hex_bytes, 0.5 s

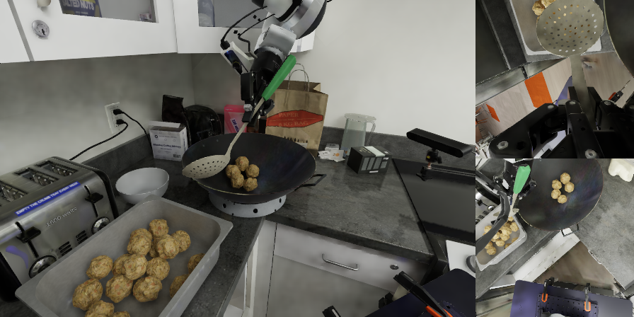R 29 164 519, -30 71 -64, 54 68 50, 17. Camera 492, 0 46 89, 100 -1 0

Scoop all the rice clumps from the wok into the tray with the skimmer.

827B786FF52B85082FFFF
